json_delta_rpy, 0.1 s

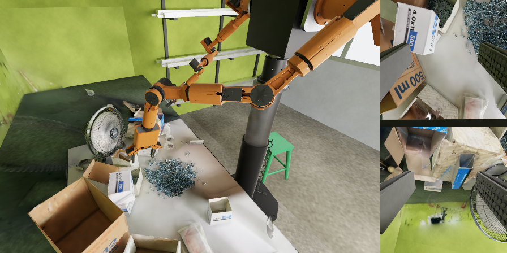R 449 -433 264, 66 -25 -70, 28 96 -8, 67. L 666 132 316, 21 -24 -95, -96 -24 -15, 73. Base. Camera 644 733 868, -25 -79 -56, -95 30 0

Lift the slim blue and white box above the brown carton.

{"right": {"grip": 0.91}, "base": {"forward": 4.5, "left": 2.2, "turn_left": -0.1}}
